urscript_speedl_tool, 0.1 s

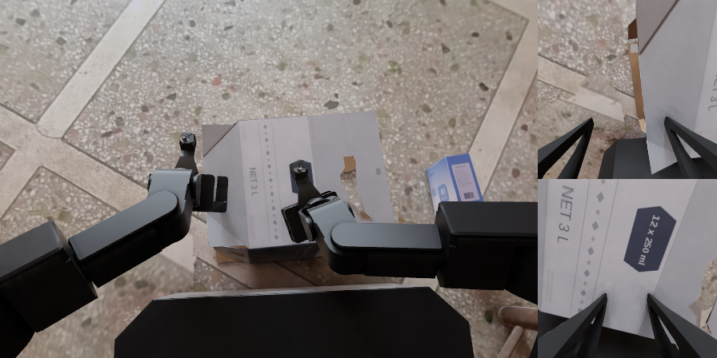R 101 780 118, -10 97 21, 93 2 36, 56. L -124 774 153, 2 99 12, 100 -2 -3, 99. Camera 950, 3 97 24, 100 -4 0

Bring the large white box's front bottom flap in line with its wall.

speedl(in_tool([0.093, 0.070, -0.042, 0.07, -0.05, -0.10]), a=5) # right
rq_move(111) # right
speedl(in_tool([0.004, 0.005, -0.011, 0.00, 0.00, 0.00]), a=5) # left
rq_move(0) # left
